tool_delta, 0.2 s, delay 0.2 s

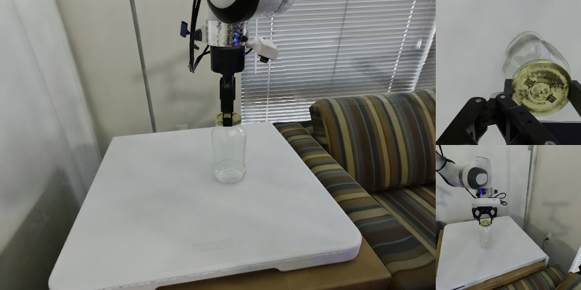R 15 250 590, -1 100 0, -7 0 -100, 65. Camera 422, -2 48 88, 100 4 0

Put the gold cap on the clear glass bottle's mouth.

R500500497500500500461
